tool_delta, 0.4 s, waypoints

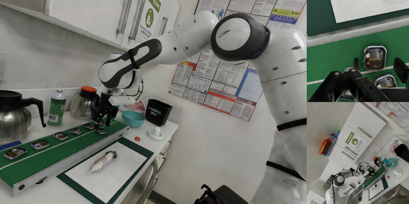R -154 348 680, 1 100 -1, -57 0 -82, 59. Camera 432, 7 23 97, 96 -29 0

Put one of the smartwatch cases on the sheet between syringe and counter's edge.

R497501532500500500500
